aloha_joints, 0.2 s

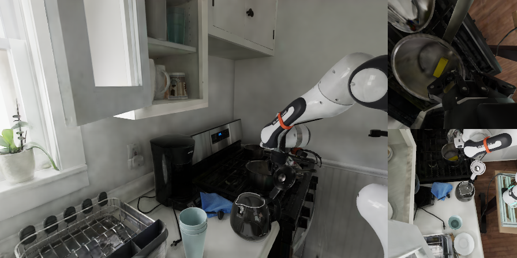R joints 78 10 -107 -138 16 141 -99, 449 -246 102, 10 -5 -99, -86 50 -11, 27. Camera 86 616 566, 72 -65 -22, -67 -74 -2
[1.368, 0.179, -1.868, -2.405, 0.279, 2.458, -1.730, 0.31]

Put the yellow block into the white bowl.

[1.490, 0.305, -2.019, -2.355, 0.383, 2.302, -1.788, 0.37]
